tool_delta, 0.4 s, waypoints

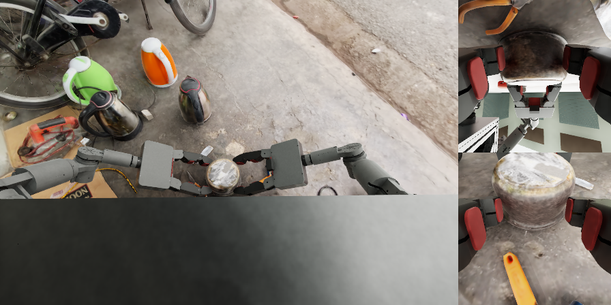R 42 909 296, -81 58 -1, -1 0 100, 106. L -91 910 296, 82 58 2, 1 -4 100, 106. Base. Camera 955, 0 91 41, 100 0 0

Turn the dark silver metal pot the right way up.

R520497487500508501500 L481498488500493500499 B500500500
